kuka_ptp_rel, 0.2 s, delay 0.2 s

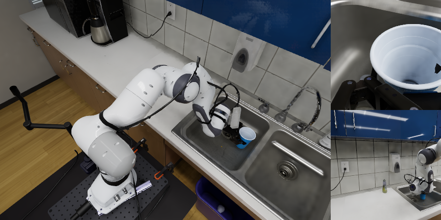R joints 2 64 -20 -91 -101 147 -26, 660 -306 134, 36 -79 -50, -91 -42 0, 82. Camera -82 -357 1137, 45 42 -79, 68 -73 0

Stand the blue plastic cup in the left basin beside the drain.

PTP_REL {A1 0.03, A2 0.29, A3 0.12, A4 0.17, A5 0.02, A6 -0.14, A7 0.14}
GRIP(87.4)
